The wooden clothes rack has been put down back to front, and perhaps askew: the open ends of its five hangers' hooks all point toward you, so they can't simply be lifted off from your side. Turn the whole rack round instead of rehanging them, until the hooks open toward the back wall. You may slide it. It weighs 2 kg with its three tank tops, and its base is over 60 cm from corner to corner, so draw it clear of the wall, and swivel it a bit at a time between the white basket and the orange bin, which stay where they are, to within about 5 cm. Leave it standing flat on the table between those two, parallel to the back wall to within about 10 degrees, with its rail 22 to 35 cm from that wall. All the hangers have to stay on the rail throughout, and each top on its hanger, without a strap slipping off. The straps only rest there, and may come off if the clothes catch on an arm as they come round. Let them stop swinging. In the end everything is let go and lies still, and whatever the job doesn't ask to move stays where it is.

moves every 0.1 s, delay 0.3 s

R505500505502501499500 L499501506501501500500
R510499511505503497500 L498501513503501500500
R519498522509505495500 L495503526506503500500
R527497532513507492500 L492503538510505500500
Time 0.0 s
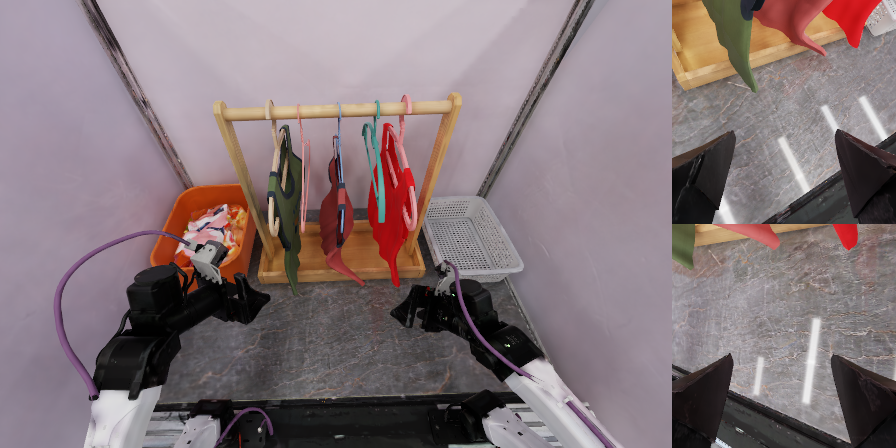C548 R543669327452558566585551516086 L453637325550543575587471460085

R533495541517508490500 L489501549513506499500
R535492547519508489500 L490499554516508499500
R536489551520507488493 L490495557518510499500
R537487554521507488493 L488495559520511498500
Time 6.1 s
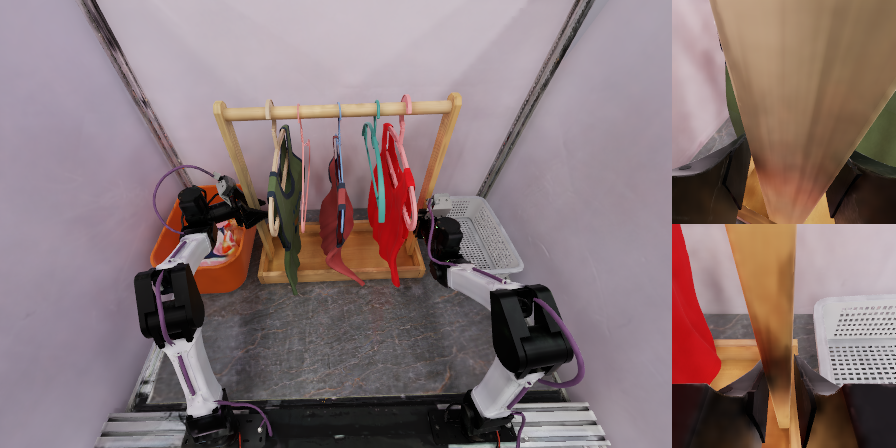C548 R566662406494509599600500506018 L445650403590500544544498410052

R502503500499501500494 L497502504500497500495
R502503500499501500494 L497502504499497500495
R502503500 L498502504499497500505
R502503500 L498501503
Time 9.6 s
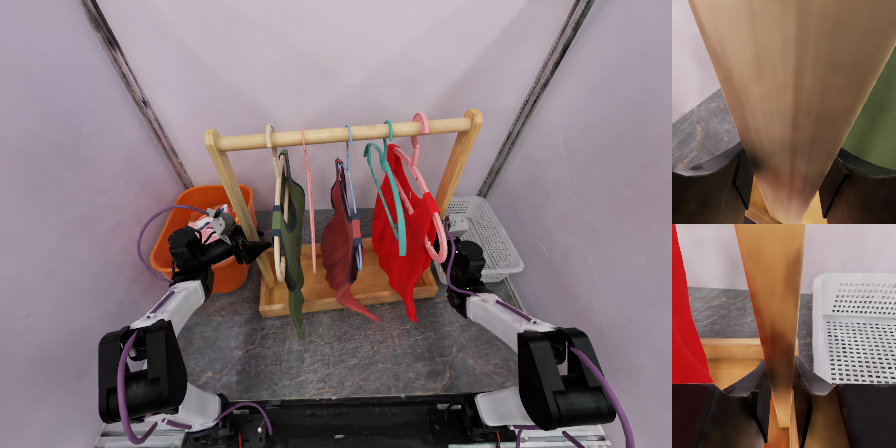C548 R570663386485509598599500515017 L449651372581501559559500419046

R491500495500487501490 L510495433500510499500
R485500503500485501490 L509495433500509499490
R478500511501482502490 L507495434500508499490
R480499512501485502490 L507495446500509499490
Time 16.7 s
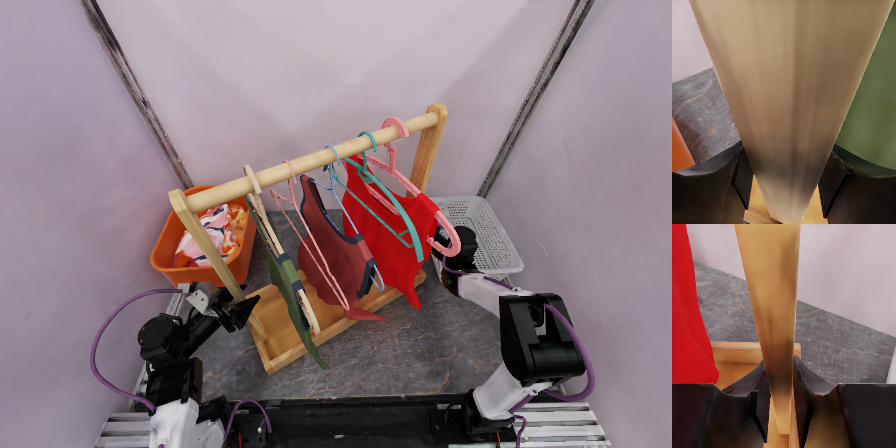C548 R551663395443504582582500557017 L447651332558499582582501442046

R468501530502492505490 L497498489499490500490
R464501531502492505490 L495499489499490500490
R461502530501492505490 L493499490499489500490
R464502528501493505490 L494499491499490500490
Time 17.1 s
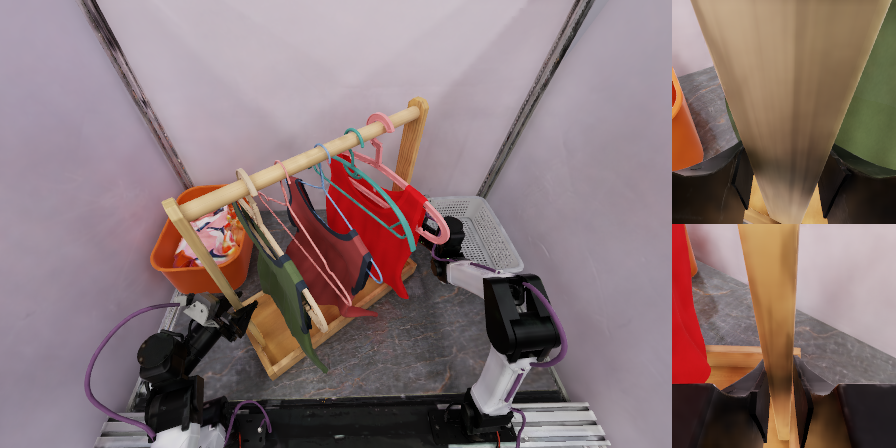C548 R542663402434500575575500566017 L446651328548499588588501452046

R461502527501493505490 L492499492499490500490
R459502526501493505490 L490499493499490500490
R461503525500493505490 L490499493499491500490
R457503525500493506490 L488499493498491500490
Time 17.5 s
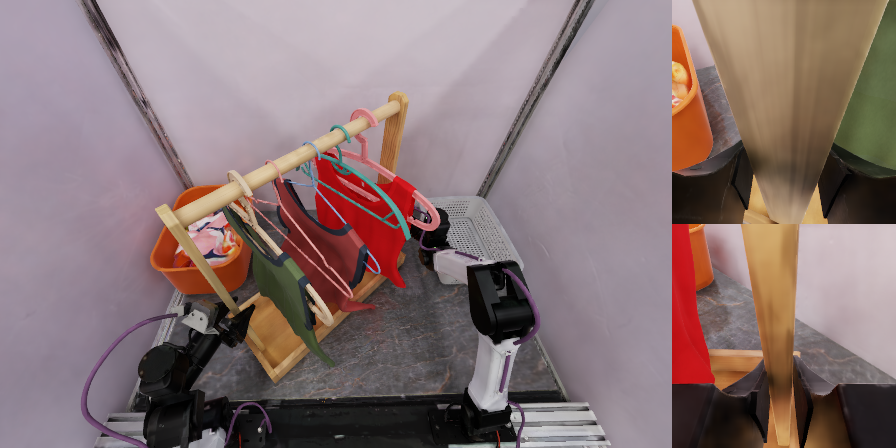C548 R532663409427497568568500573017 L444651325539498592592501461046

R456503524500493506490 L487499494498491500490
R463503519500495505490 L489499494498492500490
R463503518499495504490 L489499495498492500490
R464504516498495504490 L488499495498492500490
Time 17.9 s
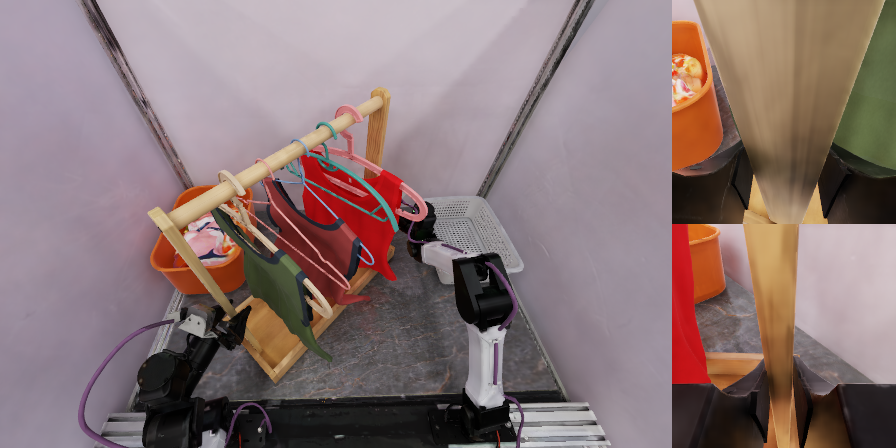C548 R522663415422493562562499578017 L442651324532497595595501468046

R459504518498495504490 L486499495498492500490
R458504518498495503490 L486499495498492500490
R461505515497496503490 L487499496498493500490
R464505514497497502490 L489499496498493500490
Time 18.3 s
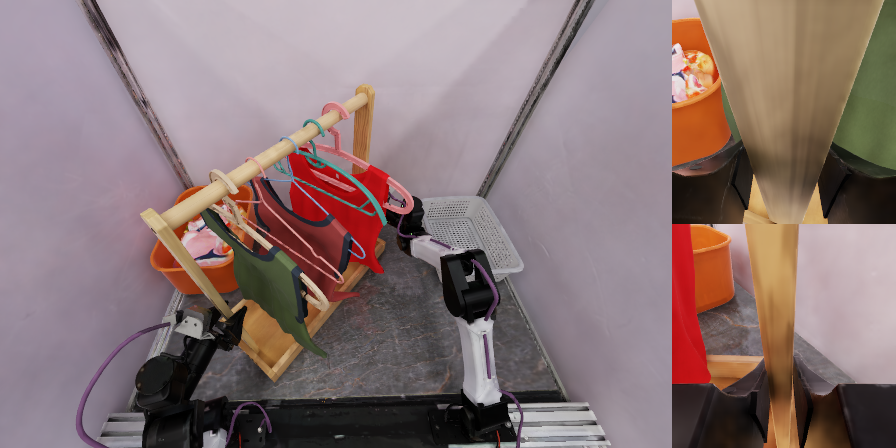C548 R514663420418491557557499582017 L439651324526497596596501474046

R466505513497497502490 L489498496498494500490
R466505513497498502490 L489498496498494500490
R467505512497498502490 L490498497498494500490
R469506511497499502490 L491498497498495500490
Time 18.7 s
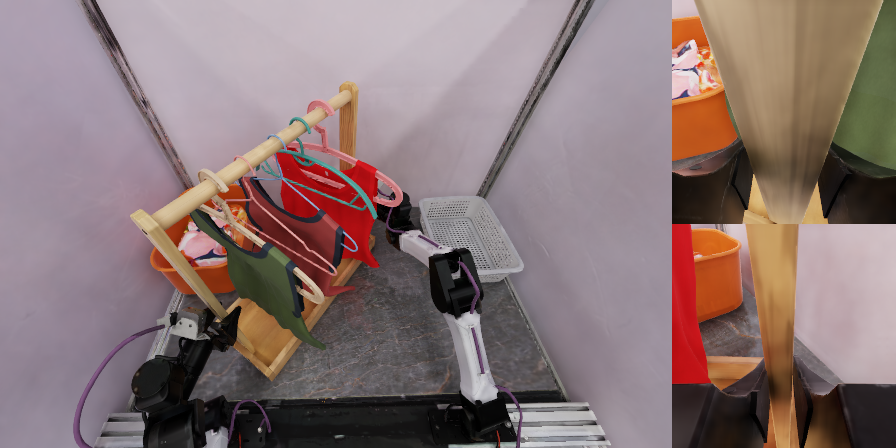C548 R504663424415490552552499585017 L436651323521497598598501479046

R471506511497502502490 L492498497498495500490
R471506510497504502490 L492498497498495500490
R475506509497507502490 L493498497498495500490
R476506509497510502490 L494498497498496500490
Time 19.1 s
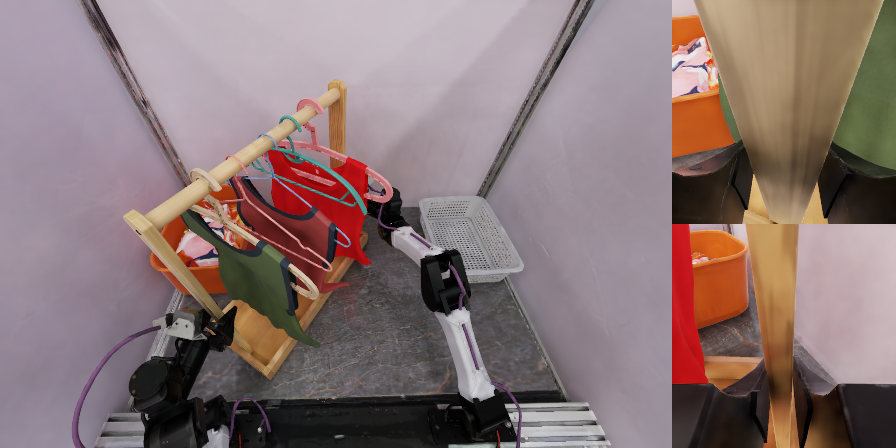C548 R497663427413490548548499588017 L433651323518497598598501482046

R480506508497509502529 L495498498498496500490
R483506507497508502529 L496498498498497500490
R490504504497503503526 L496498498498497500490
R493493498500497504500 L496498498498497500490
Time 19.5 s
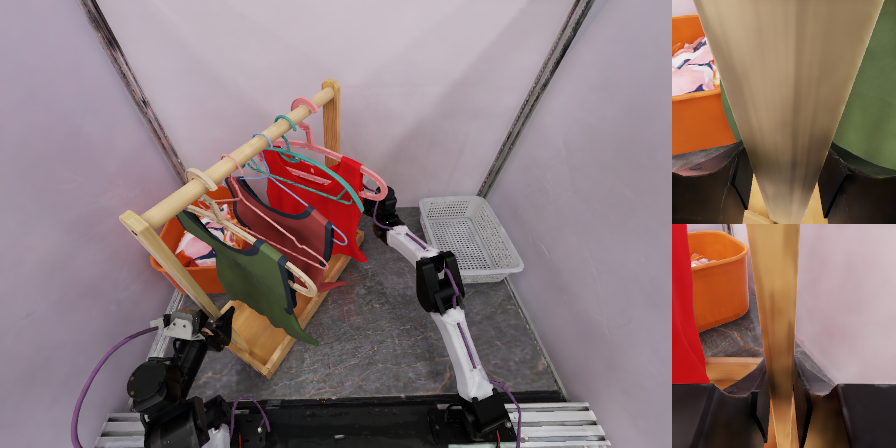C548 R494663428414491549550500587018 L432651323516498599599501484047

R505481491502489505500 L501498498499499500490
R518477488501483506500 L505498498499500500490
R513476487503484506500 L504498499
R520475487503486505500 L511498498499503500490
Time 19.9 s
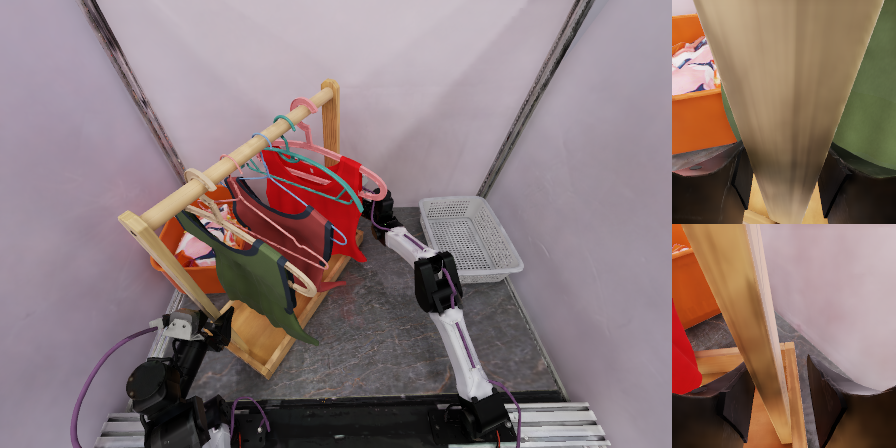C548 R495670430416497554554508584043 L432651323516498599599501484047

R527474488503487505500 L519498498499507499490
R534474486503486504500 L526497497500510499490
R522474486504489504500 L523498497500509499490
R515474480505488503500 L530498496500512499490
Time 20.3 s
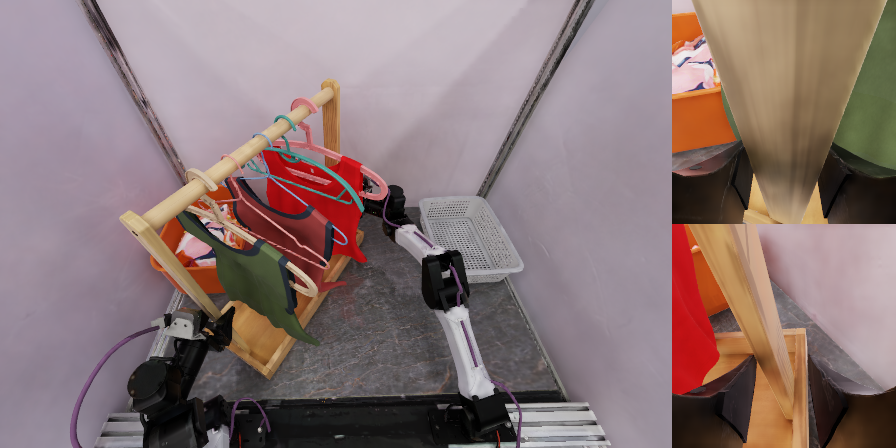C548 R503670428410498543542516589044 L432651323515499599599501485047

R508471474506488503500 L537498494500516499490
R510465470508487502500 L544498493500518499490
R507458475512489503500 L543498492501519499490
R518455479515494502500 L547498490501521499490
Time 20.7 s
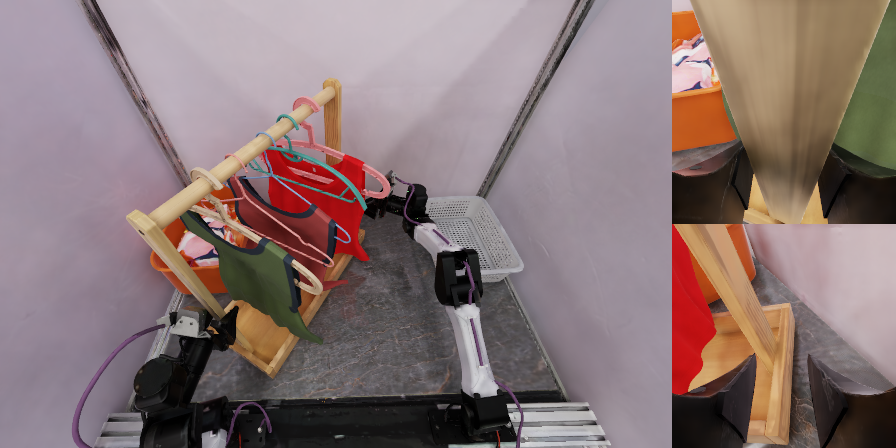C548 R520674429409499541539524589044 L435651323514500599599501486046

R521459479515497501500 L551497489501523499490
R522466475514499500500 L557497488501524499490
R512464481515498500500 L553497489501524499490
R511464479517501499500 L556497488501524499490
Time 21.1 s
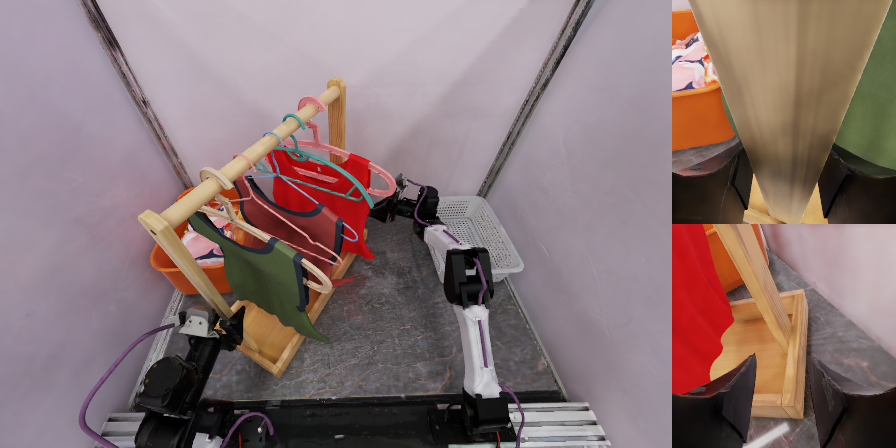C548 R529674424407500537535529589044 L439651323515500599599501485046

R512466477518503498500 L557497488502522499490
R516470471517506498500 L563496486502523499490
R519466472519509496500 L569496484502523499506
R520465473521512495500 L568496484503520498500
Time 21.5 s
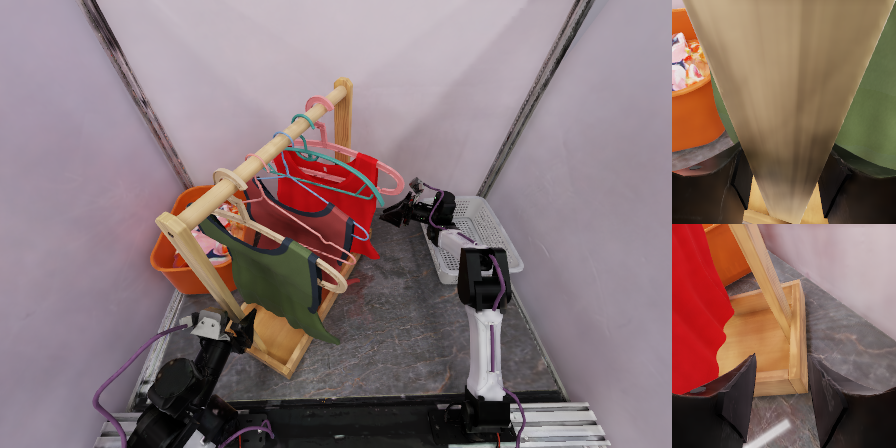C548 R540674418409500541539531587044 L446652322520501598598501480047

R519466472521513493500 L568496484503517498500
R508466483521509494500 L550494488504512497500
R506467482520510493506 L544493490505508497500
R506471479518511492506 L544493488505508497500
